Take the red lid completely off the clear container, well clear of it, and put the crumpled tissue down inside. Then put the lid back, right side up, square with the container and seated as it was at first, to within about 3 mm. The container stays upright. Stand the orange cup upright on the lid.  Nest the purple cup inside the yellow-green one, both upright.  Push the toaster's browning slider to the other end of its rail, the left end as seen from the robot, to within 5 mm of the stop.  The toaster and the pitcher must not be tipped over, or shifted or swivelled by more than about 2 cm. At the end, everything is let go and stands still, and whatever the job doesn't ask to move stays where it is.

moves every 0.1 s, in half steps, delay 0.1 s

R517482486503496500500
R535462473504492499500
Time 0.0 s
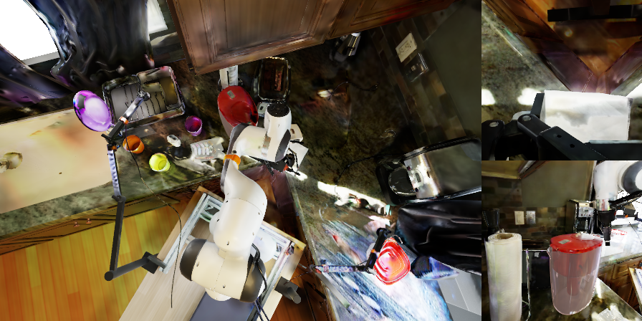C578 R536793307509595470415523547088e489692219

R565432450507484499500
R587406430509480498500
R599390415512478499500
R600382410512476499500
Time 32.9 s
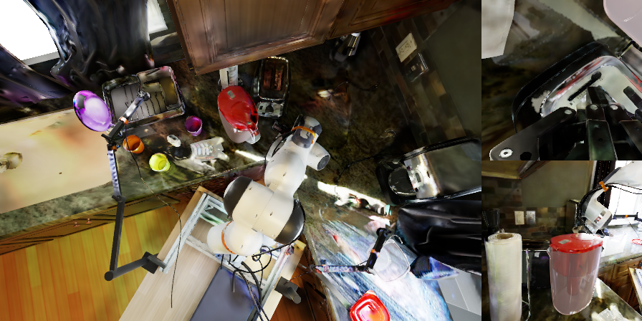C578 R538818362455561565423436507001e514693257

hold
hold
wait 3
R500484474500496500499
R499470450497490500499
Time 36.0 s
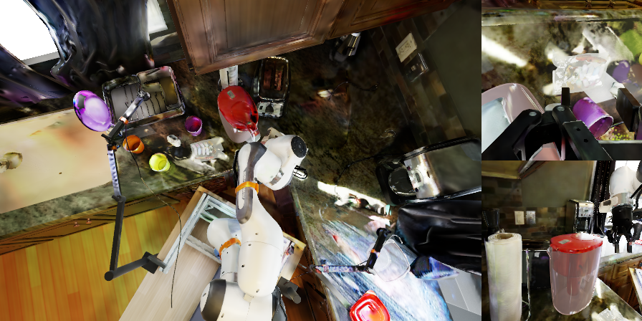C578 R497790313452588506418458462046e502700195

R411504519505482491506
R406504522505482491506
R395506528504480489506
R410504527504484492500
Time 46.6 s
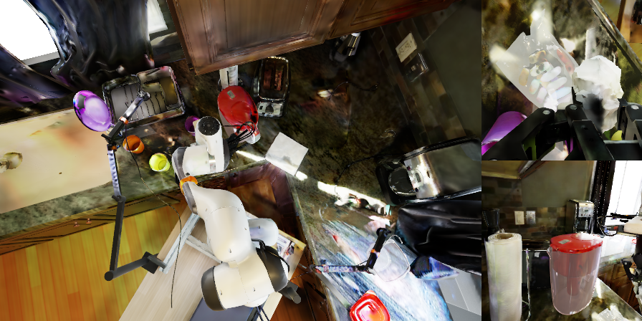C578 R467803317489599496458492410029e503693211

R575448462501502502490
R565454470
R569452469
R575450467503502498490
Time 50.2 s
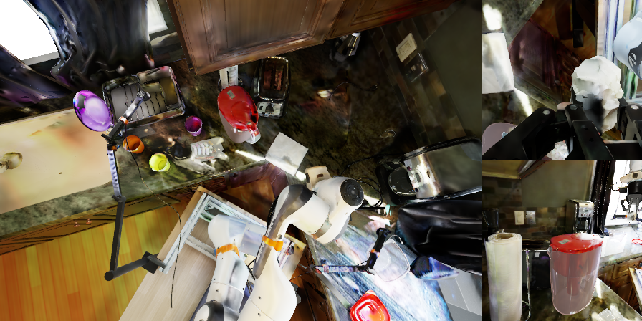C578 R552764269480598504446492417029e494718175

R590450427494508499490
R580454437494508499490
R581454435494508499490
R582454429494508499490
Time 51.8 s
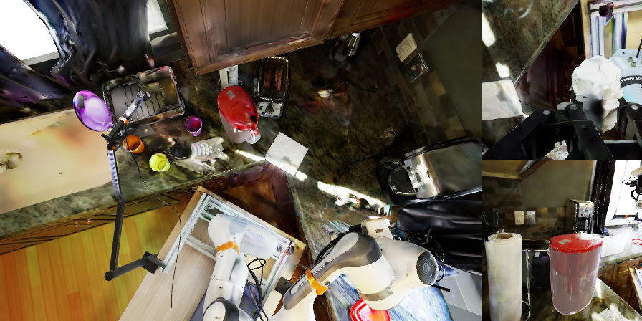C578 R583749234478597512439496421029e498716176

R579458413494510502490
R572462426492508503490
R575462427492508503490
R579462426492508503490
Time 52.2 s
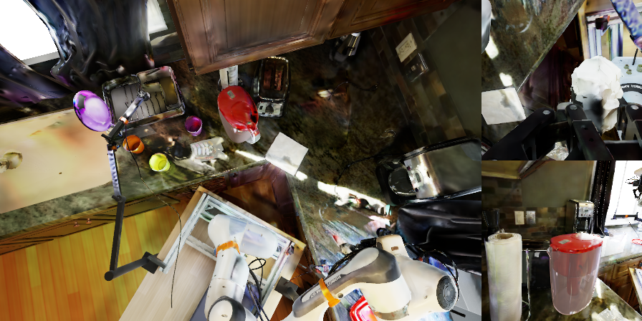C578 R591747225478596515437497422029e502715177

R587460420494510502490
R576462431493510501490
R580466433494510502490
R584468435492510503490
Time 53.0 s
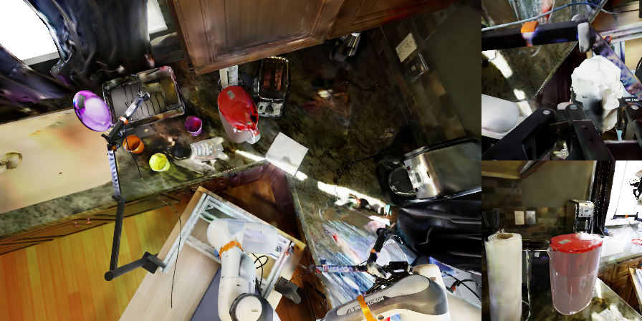C578 R610746211476595521433500426029e517714180

R599492458494512502490
R582490462493512501490
R581498465493510501490
R583506466492510499490
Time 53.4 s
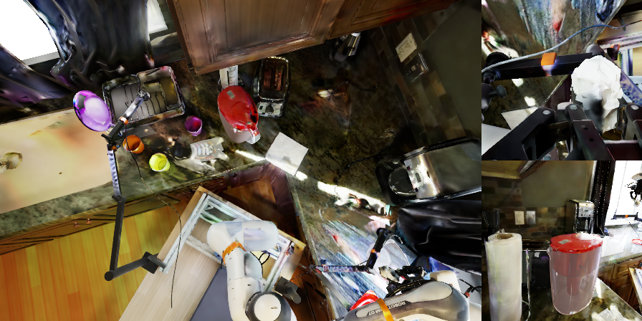C578 R622750208475594524431500427029e528716182

R590514466492510499490
R578508470492510496490
R579516474492510496490
R582522475494510495490
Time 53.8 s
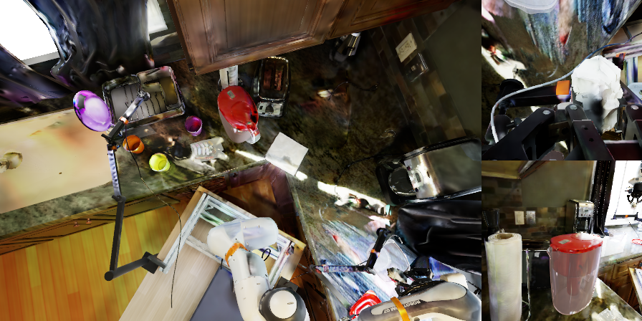C578 R631756207474594524430499429029e536718183

R586532474495510496490
R576524477496510495490
R577530478496510495490
R577534478496510495490
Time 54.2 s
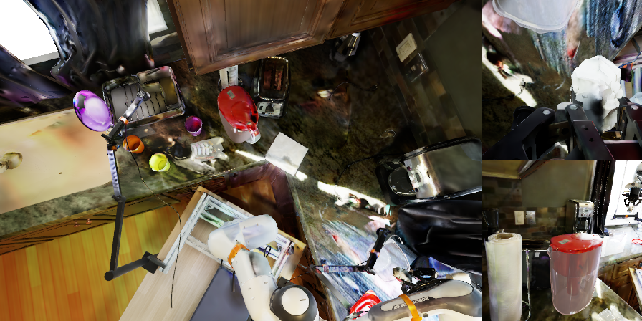C578 R639764206473593525429498430029e543722185

R581542477495510494490
R571530478495510494490
R572534479495510494490
R573536476496510495490
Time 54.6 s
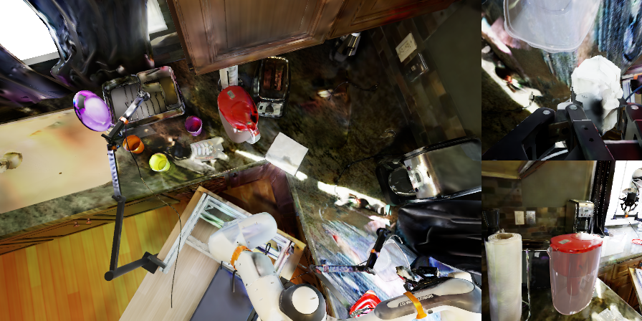C578 R647774206474593526428499431029e549727185

R577544475495510494490
R566530477494508495490
R558534477494508495490
R553532477494508495490
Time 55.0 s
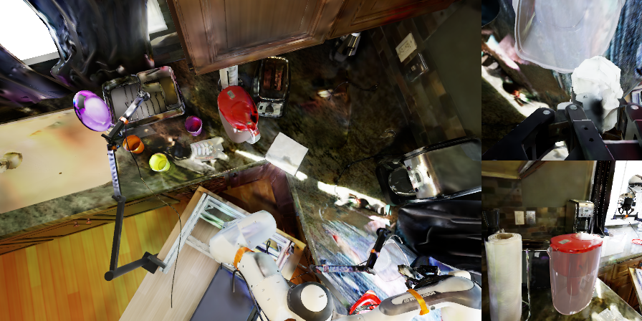C578 R653784206473593527427499431029e555732186

R549530475494508495490
R543526474492508493490
R540516474492508493490
R535508473492508493490
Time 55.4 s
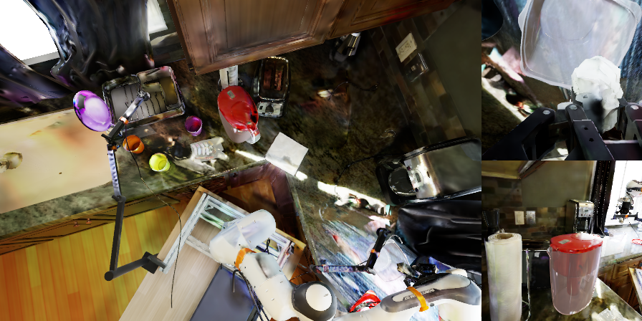C578 R657792206473592528427499432029e557736186

R529502472492506493490
R528498474492506493490
R525498473489506493490
R525498473489506493490
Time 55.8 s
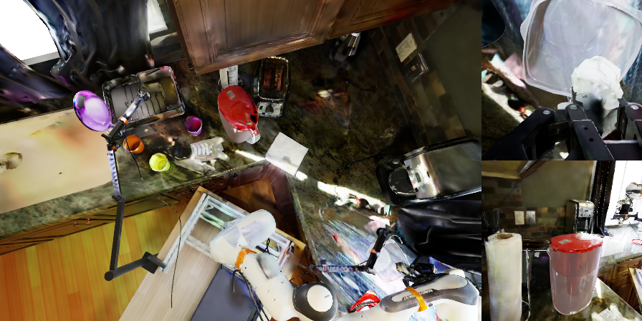C578 R658795206474592529427500432029e558738186

R523500474488506494490
R523498474488506494490
R520494474488506494490
R520488474489506493490e504500505
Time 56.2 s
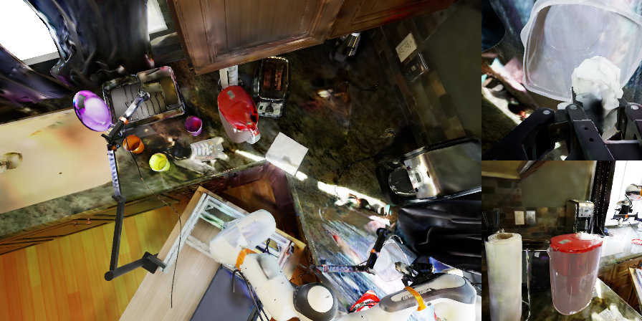C578 R658798206474592529427500432029e558739185

R520484474489506493490
R520480474491506495490
R520478477491506495490
R518476478491506495490
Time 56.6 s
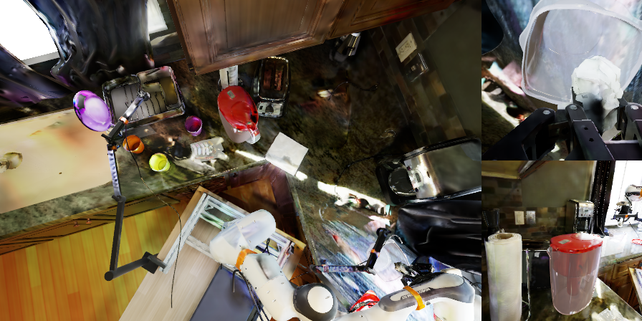C578 R658799205474593527427499432029e558740185

R516476482494506495490
R513482487495506496490
R507488492497506500490
R503496498
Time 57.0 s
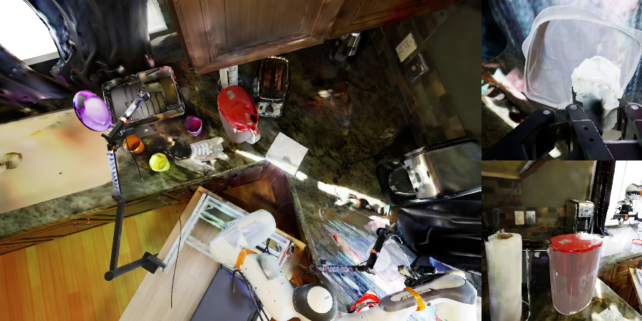C578 R660796203477594526426500433029e558739185

hold
hold
hold
R496502498
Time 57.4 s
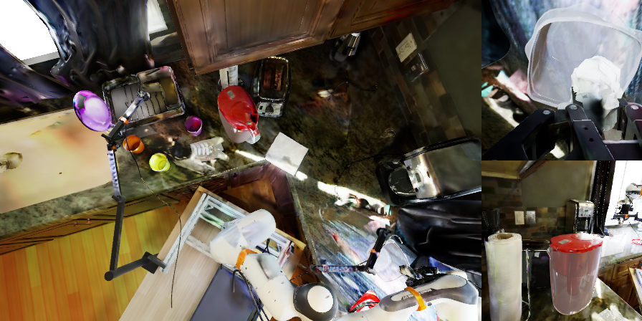C578 R661796203478594526425500434029e559739186

R495502496
R496502495
R498500497
hold
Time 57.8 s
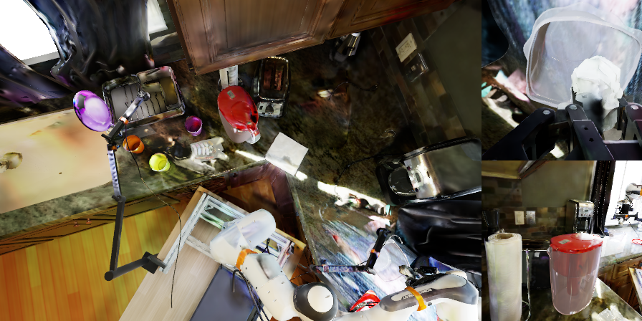C578 R661796203477594526425499434029e559739186

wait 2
R492516506
R485534514
R476560524
R469580532
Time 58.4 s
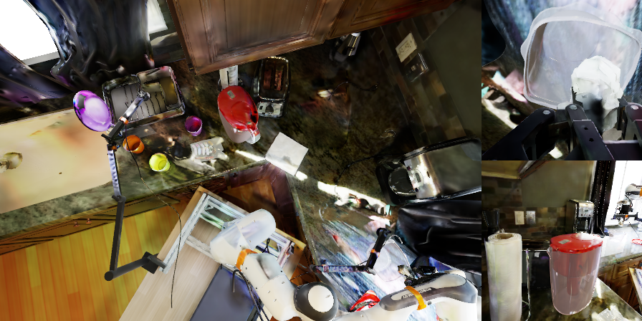C578 R659799204475594525425497434029e558740185

R472572529
R476580524
R480586520502502493490
R486594518502502493490
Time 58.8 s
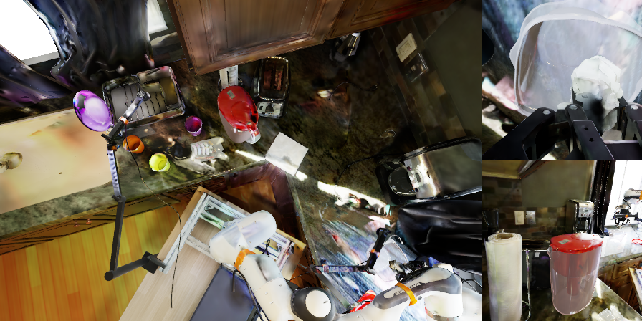C578 R656810206474594524425496434029e556742181

R489598516504502495490
R494590515504502495490
R497582515505502494490
R499568516505502494490
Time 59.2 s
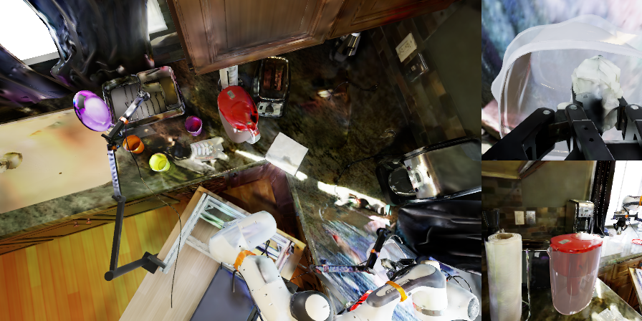C578 R655823206474594523425495434029e555746179

R499558516505502494490
R499538516505502494490
R501520514505502494490
R501510514505502494519
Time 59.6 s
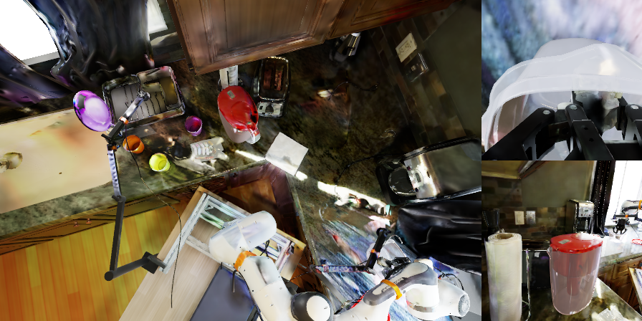C578 R655830207474594523426496433029e555748178

R501504512505502494519
R501504512505502494519
R500504513505502494511
R499504511504502495500
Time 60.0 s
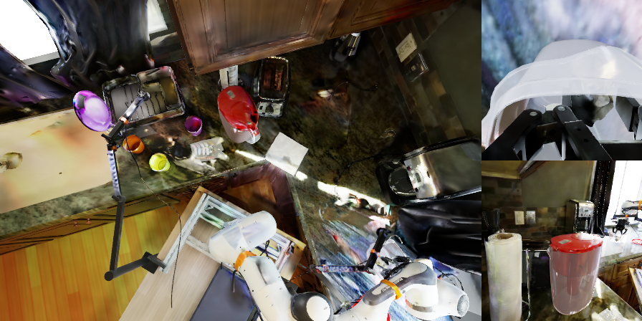C578 R655830207475594524425497434048e555749177

R499502511
R499500508
R501498507
hold
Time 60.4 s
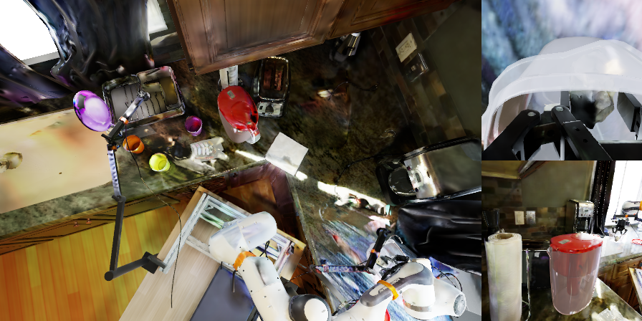C578 R655831208477594525425499434048e553749176

hold
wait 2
R502480499
R502458499
R500430497
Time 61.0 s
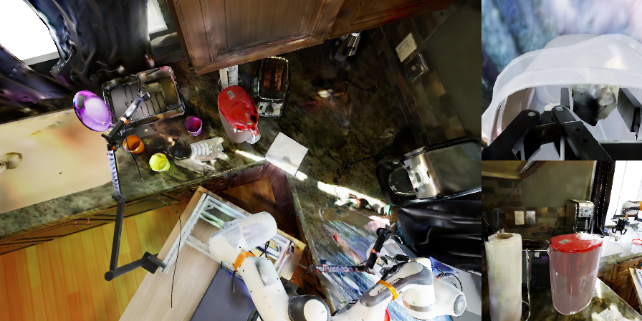C578 R655829209478594526425500434048e553749176

R496410495
R494392489
R495382486498498507500
R506374478498498507500e519456538
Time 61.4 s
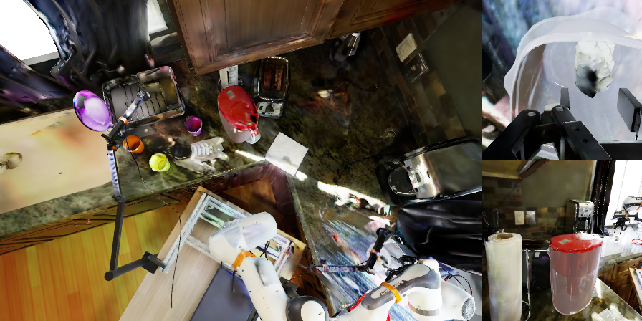C578 R656817208480594526424502434048e553746177

R518372471499498506500e534460550
R525388473499498506500
R528404478502496506500
R520434490502494506500
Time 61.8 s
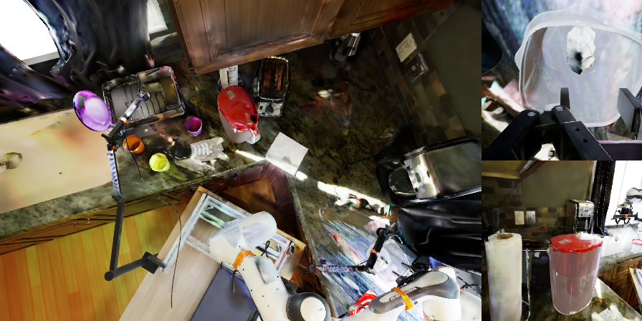C578 R659802203480595524423500436048e554742180

R512456499504494505500
R502472503504492505500
R497480502504492505500
R494482502504492505500
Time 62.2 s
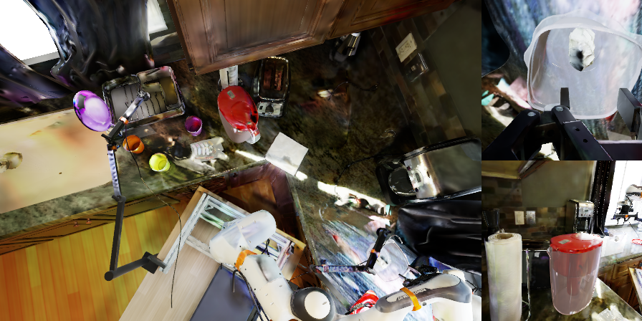C578 R661798203479595524423500436048e558741183

R495484504504494505500
R498484501501494504500
R499486498
R499490498
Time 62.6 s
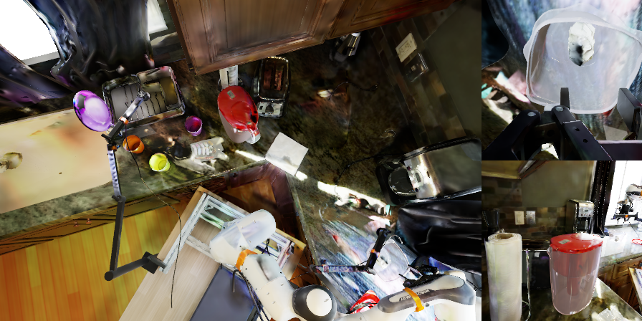C578 R661797203477594526425500434048e559741185

R499494498
hold
R498504497
R499506498
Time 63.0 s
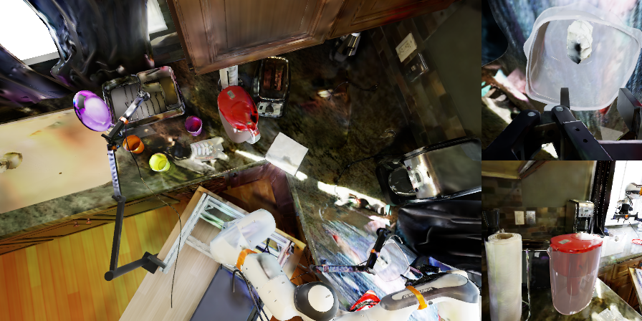C578 R661795203476594524425498434048e559740186

R498506501
R500504503
R500502503
R500502503
R500502503
R500502503
R488512479502502499508
R477520454500504497508
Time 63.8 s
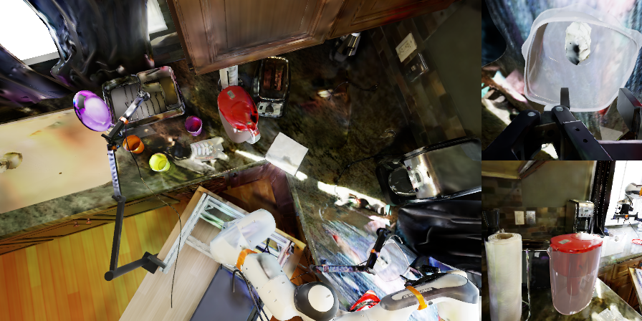C578 R660796202476594524425498434050e558740185

R467532432500506497516
R463540420499506496510
R465544419498504494507
R477536442498502494500
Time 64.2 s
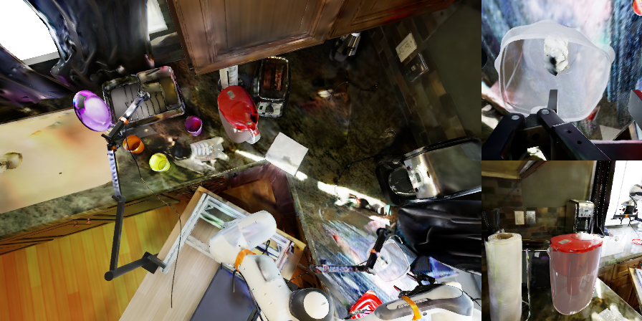C578 R655800191476594526423498437066e554740180

R480540445497502492508
R480544442494502492508
R477550432492502493505
R481542444492500493500
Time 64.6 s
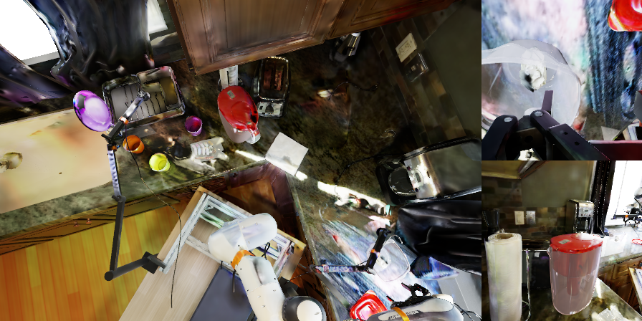C578 R650805182478594527421499438074e548741175

R481546439492500493506
R481548436492500493506
R476554427492500493500
R483546442494500495500
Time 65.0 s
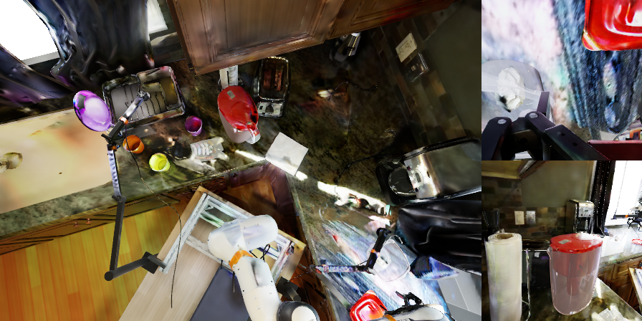C578 R646810173479594526421499439081e543743171

R482548441495500494504
R482552438494500492500
R480558429492500493500
R485546445494500495500
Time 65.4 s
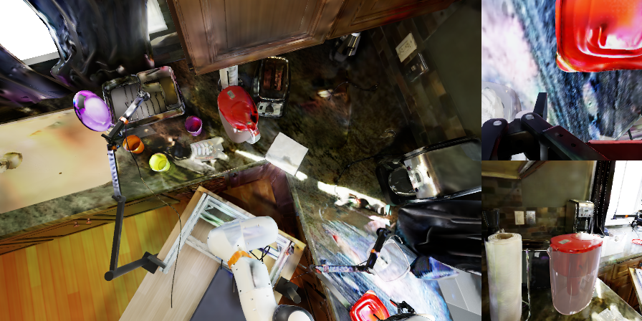C578 R642817163480594526420499440085e540745168

R490554455494500495500
R495556464494500495500
R497560467492498493500
R498556471494498495500e484532482
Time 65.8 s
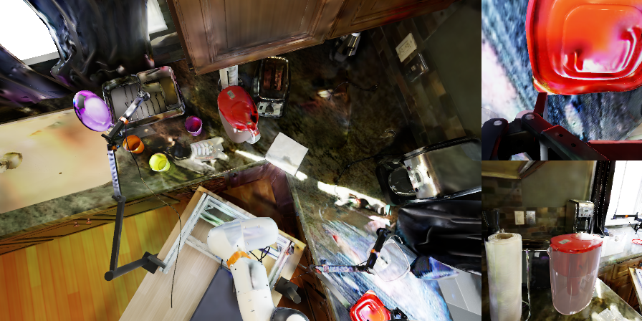C578 R639824157480594526419499441085e537748166

R499548476495498494500
R504540482495498494500
R506534488495498494500
R508528491495498494500
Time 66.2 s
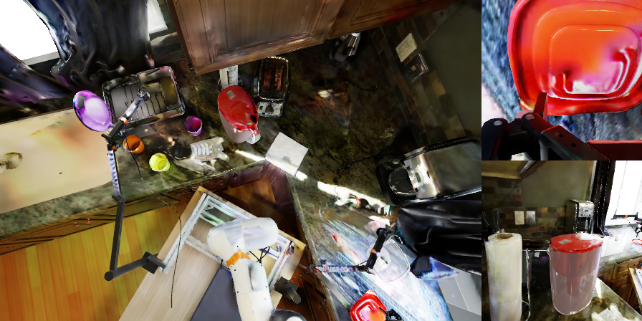C578 R638830155480594526419499441085e536751164

R508526494495498494500
R507526492495498494500
R505528491494498495500
R505526491494498495500
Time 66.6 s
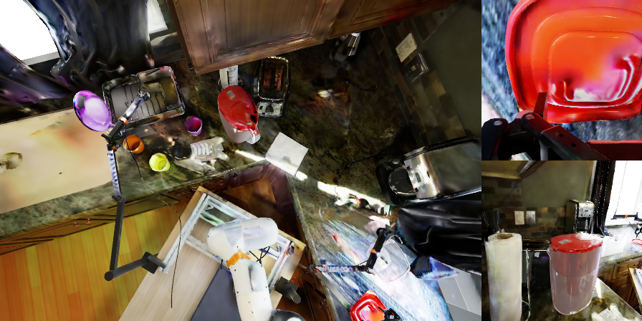C578 R638832155480594526419499441085e536753164

R507520492494498495500
R508516491495498494500
R508512491494498495500
R508510491494498495500
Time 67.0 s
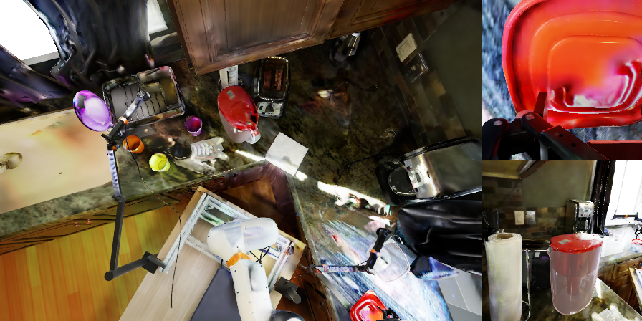C578 R638834155480594526419499441085e536753164

R508508491494498495500
R507508492494498495500
R505508494496498495500
R503506498
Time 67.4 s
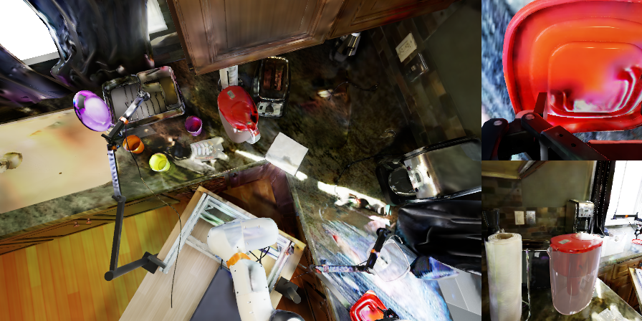C578 R638835154481595524420499440085e536754164

hold
hold
hold
R501496502
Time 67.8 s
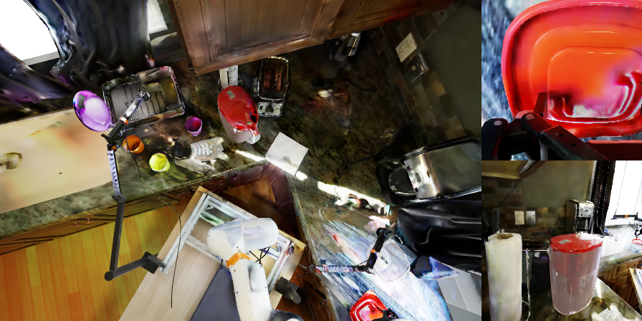C578 R638836154482595524420500440085e535754163

R501496502
hold
hold
hold
hold
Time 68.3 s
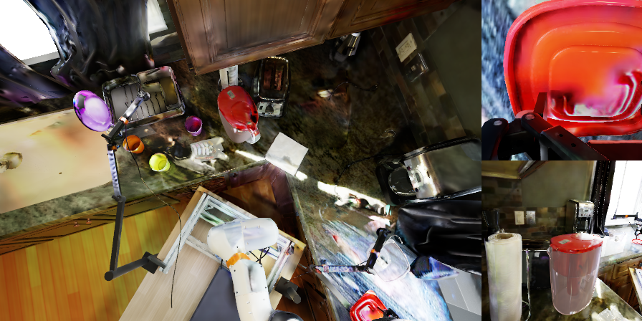C578 R639835154483596524420500440085e535754163

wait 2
R498506501
R497512500497500502500
R497516500
R496520501
R498518501496502501500
R499512498
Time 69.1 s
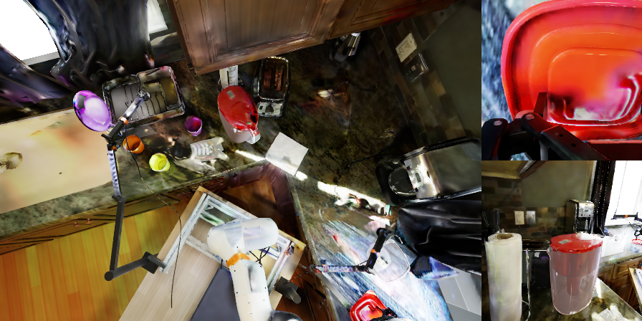C578 R638837154482596523421500439085e535755163

R499508498
R500506497
R500504497
R500504497
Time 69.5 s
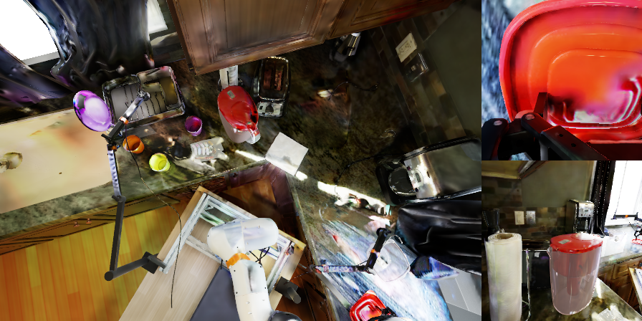C578 R638838154482596523421500439085e535755163

R499504498
R499504498
hold
hold
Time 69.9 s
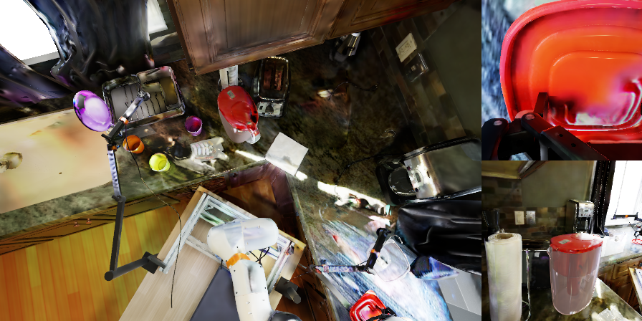C578 R639838154483596523420499440085e535755163

R498500497
R498500497
R498500497
hold
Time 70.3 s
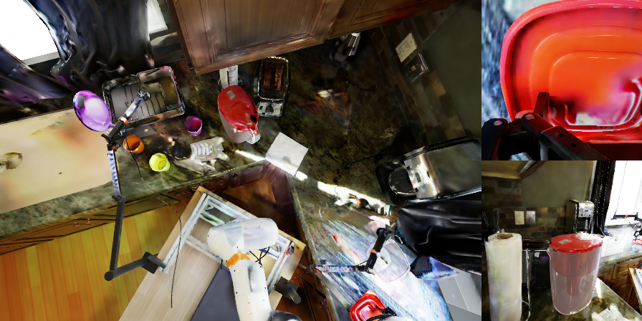C578 R639838154482596522420499441085e535755163

hold
hold
hold
hold
